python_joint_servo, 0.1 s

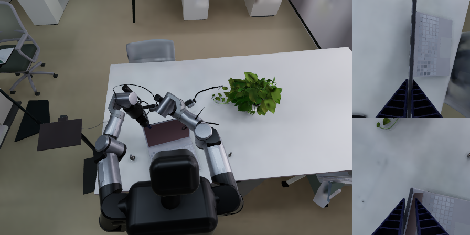R joints -103 -18 76 -38 -68 93 19, 545 -125 255, 27 -45 -85, -90 -43 -6, 20. L joints -88 34 -41 -35 85 97 141, 499 106 263, -8 -40 -91, -94 -26 20, 8. Camera -122 -30 1334, 53 -2 -85, -9 -100 -3
right.servo_j([-1.791, -0.321, 1.328, -0.669, -1.182, 1.616, 0.338])
right.gripper.move(0.020)
left.servo_j([-1.535, 0.590, -0.711, -0.617, 1.492, 1.694, 2.467])
left.gripper.move(0.008)

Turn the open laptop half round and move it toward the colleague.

right.servo_j([-1.784, -0.357, 1.334, -0.720, -1.170, 1.551, 0.212])
right.gripper.move(0.000)
left.servo_j([-1.418, 0.669, -0.668, -0.896, 1.537, 1.691, 2.185])
left.gripper.move(0.000)
